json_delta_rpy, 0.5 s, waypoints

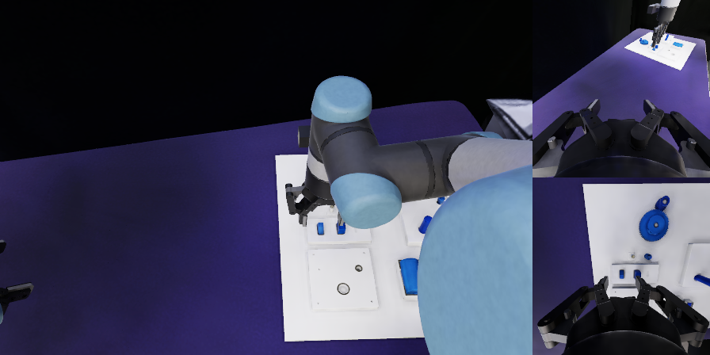R 440 -126 59, -1 0 -100, -16 -99 0, 56. L 398 364 138, 39 -66 -64, -86 -50 0, 85. Camera 7 61 803, 58 -11 -81, -19 -98 0

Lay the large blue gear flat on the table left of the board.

{"right": {"position": {"x": 97.6, "y": -87.2, "z": -2.4}}, "left": {"position": {"x": 0.2, "y": 0.0, "z": 0.2}, "rotation": {"roll": 0.0, "pitch": -0.1, "yaw": 0.0}}}
